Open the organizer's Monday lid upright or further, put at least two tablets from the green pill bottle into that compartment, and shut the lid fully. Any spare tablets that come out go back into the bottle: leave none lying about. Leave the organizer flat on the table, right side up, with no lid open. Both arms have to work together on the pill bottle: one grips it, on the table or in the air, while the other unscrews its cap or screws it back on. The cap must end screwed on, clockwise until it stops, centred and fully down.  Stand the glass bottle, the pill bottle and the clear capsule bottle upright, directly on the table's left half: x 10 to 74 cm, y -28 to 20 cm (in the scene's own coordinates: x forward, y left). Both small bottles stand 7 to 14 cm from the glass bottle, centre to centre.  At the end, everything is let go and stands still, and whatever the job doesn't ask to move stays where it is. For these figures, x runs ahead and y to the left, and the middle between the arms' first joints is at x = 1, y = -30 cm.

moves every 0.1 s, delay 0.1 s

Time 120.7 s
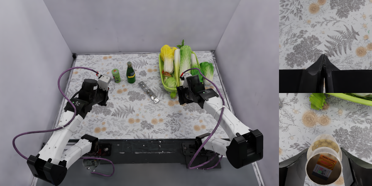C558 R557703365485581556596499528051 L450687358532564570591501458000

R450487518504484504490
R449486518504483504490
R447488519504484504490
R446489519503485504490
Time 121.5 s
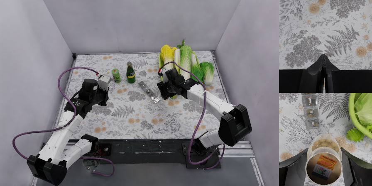C558 R532702374470581550586499552051 L450687358532564570591501458000

R450492521503493503490
R457493517503494503490
R458494517502495504490
R458493518503495504490
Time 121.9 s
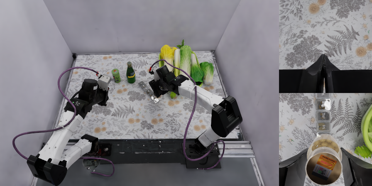C558 R520702378467581548581499558051 L450687358532564570591501458000

R451492522503495504490
R458494516502495503490
R458495515501495503490
R458494516501495503490
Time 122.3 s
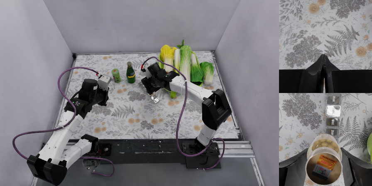C558 R509702383464580547578499562051 L450687358532564570591501458000

R451494518501495503490
R460497511500495502490
R461500508499495501490
R461500508499495501490
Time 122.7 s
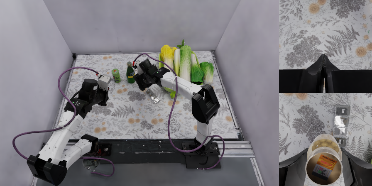C558 R497701389460579547576499565051 L450687358532564570591501458000

R454497513500494502490
R462499509499494502490
R463504506498494501490
R463506507498494500490
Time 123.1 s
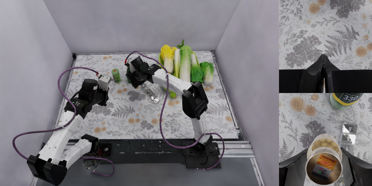C558 R486702394458578546573499568051 L450687358532564570591501458000

R465505506499494500490
R471516501499494500490
R481526495498495500490
R487530495498496501490
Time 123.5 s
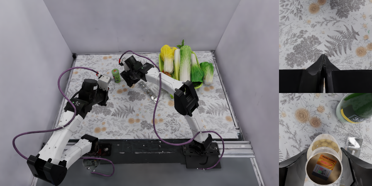C558 R478705398457579544571499570051 L450687358532564570591501458000

R489532497499497501490
R491531496499497501490
R490527497500498502490
R489522498500498503490
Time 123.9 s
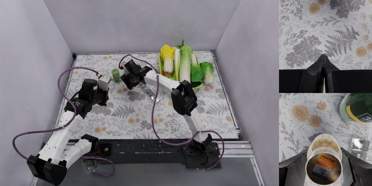C558 R478713397458580543570499571051 L450687358532564570591501458000

R489518498501498503490
R489513498500498503490
R490513497500498502490
R491513496500498502490
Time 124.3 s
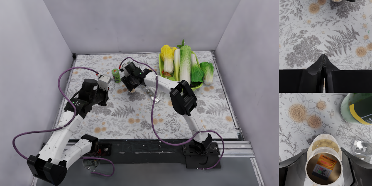C558 R478717398458580543570499571051 L450687358532564570591501458000

R491515496500498502490
R492515495
R492513495
R491512495
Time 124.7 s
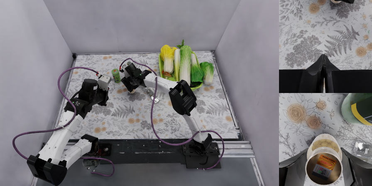C558 R478719398457579544570499571051 L450687358532564570591501458000

R492511495
R492509495
R492508495
R492508495
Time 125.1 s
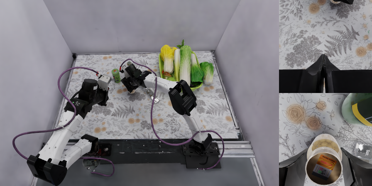C558 R477720398457579544570499571051 L450687358532564570591501458000

R492508494
R494508494
R495505495
R498501498
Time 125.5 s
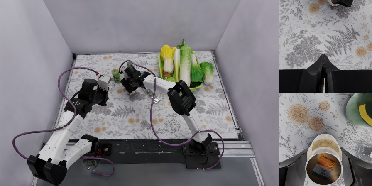C558 R476722397456579543569499572051 L450687358532564570591501458000

R499498501
R500498501
R500498501
R501498502
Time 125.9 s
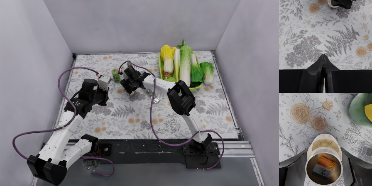C558 R475723396455579542569500573051 L450687358532564570591501458000

R501498501
R501498501
R501498501
R501498501
R501498501
R501498501
R501498501500500500529
R501498501500500500529
R501499501500500500528
hold
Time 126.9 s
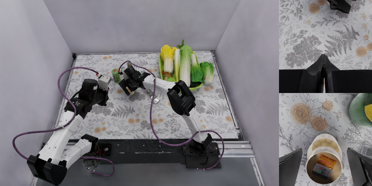C558 R475722396455579542569500573077 L450687358532564570591501458000

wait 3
R501496499
R503493497
R508485493
R513477488
R520463482
R523451478
